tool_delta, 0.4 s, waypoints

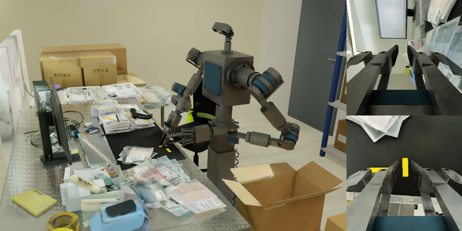R -65 868 1859, -42 89 -19, -41 0 91, 28. L -13 710 1580, -96 7 -28, 7 100 2, 24. Camera 886, 0 34 94, 100 0 0

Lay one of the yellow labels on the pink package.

R499501500500500500494 L500500500500500500502
